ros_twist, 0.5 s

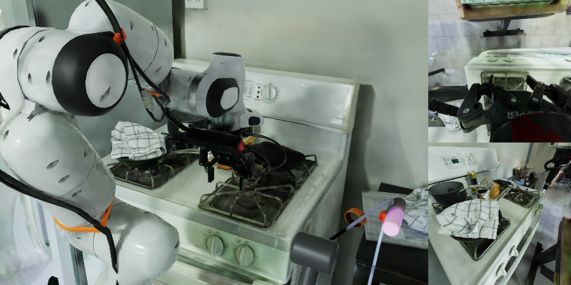R 377 -48 121, 0 0 -100, 6 100 0, 88. Camera -484 -442 656, 82 41 -40, 44 -90 -1

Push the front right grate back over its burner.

twist: {linear: {x: -0.003, y: 0.000, z: -0.120}, angular: {x: 0.00, y: 0.00, z: 0.00}}
gripper: {position: 0.025}
